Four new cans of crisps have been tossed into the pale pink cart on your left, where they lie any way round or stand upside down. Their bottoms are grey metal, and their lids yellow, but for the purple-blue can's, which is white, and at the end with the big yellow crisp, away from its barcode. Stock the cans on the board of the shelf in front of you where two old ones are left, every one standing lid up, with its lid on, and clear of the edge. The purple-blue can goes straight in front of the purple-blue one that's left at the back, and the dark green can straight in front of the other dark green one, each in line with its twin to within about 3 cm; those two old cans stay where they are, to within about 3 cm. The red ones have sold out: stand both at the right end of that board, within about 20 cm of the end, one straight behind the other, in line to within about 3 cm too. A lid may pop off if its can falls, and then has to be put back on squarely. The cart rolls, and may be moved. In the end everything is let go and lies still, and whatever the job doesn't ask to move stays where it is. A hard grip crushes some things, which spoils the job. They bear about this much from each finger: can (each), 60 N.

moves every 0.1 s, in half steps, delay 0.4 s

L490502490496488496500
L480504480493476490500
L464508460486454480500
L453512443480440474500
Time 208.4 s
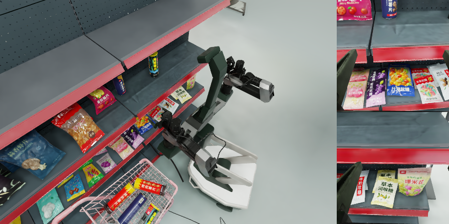C555 R596729524427512567568502573106 L482721404433504574574500567106

L450516426479428467500
L454518419481424463500
L460520410481420460500
L464520406485420459500
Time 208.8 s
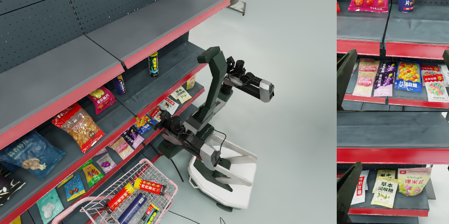C555 R596729524427512567568502573106 L476722397417517553554500584106

L471522399489420457500
L476522395495422458500
L483522391502426459500
L489520377506422463500
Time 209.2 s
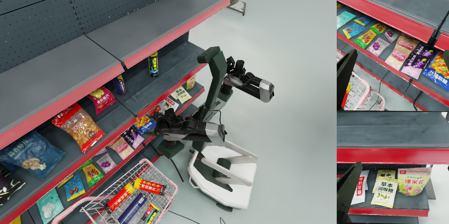C555 R596729524427512567568502573106 L468725380409541502504504600106

L493518364512424469500
L492520363519434473500
L495522351521440482500
L495524346521448488500
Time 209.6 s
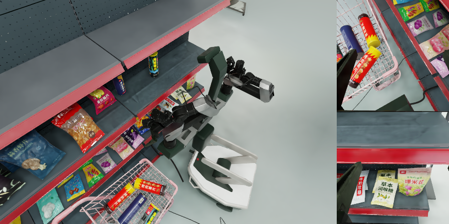C555 R596729524427512567568502573106 L465727359433561459456511589106

L496526344520460495500
L495524346518468499500
L496522367516476502500
L494520388510484504500
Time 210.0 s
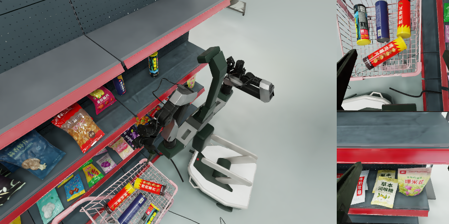C555 R596729524427512567568502573106 L463729331460573445425509566106

L498518418506490503500
L499514439503494503500
L499510467
L500506486
